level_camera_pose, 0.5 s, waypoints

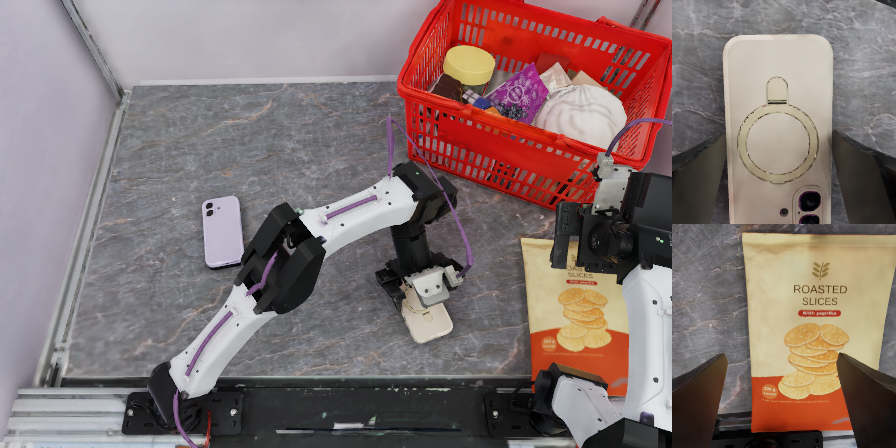R 372 793 381, 5 82 56, 100 1 -10, 82. L 121 913 357, 25 74 -63, -94 2 -35, 75. Camera 957, -3 87 49, 100 3 0
R593698345505582556600501490082 L530728339525574437406502465075

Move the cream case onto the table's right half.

R593698345505583556600500490083 L530734339524574437406501466058
